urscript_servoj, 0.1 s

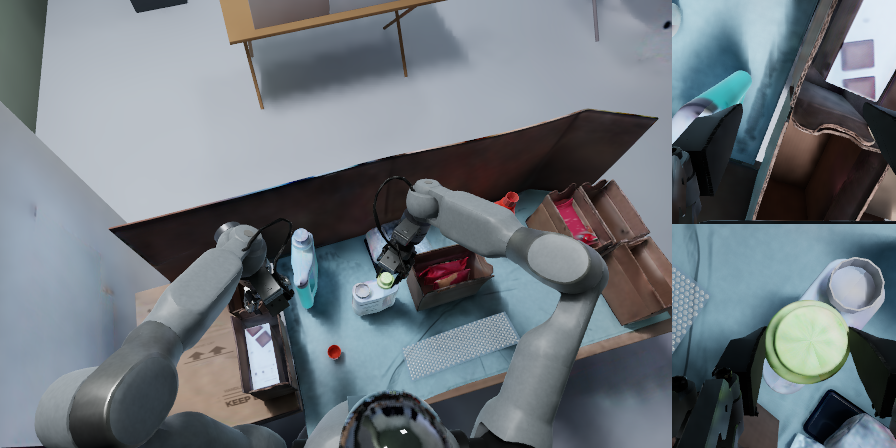R joints -126 -66 73 79 53 24 -71, 438 -80 221, -36 30 -89, 65 76 -1, 49. L joints 78 71 -40 -113 -46 -34 51, 356 223 325, -7 -5 -100, -57 82 0, 74. Camera 57 55 1307, 47 0 -88, -5 -100 -2
servoj([-2.2023, -1.1450, 1.2660, 1.3789, 0.9249, 0.4148, -1.2306]) # right
rq_move(127) # right
servoj([1.3614, 1.2334, -0.6898, -1.9773, -0.7943, -0.6017, 0.8918]) # left
rq_move(62) # left

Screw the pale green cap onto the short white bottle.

servoj([-2.2132, -1.2065, 1.2914, 1.3875, 0.9456, 0.3662, -1.1994]) # right
rq_move(238) # right
rq_move(59) # left
